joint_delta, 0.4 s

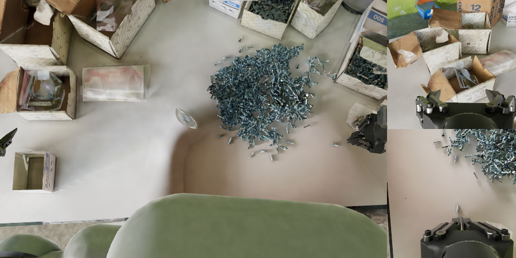R joints 42 -2 -97 108 11 -14 -64, 322 -388 50, 0 20 -98, 100 -1 0, 7. L joints 98 -67 -90 -115 -5 29 72, 288 464 145, 75 -28 -61, -37 -93 -3, 89. Camera 107 -3 1021, 22 2 -98, 7 -100 0

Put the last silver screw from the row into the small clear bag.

R495502493503507484521504
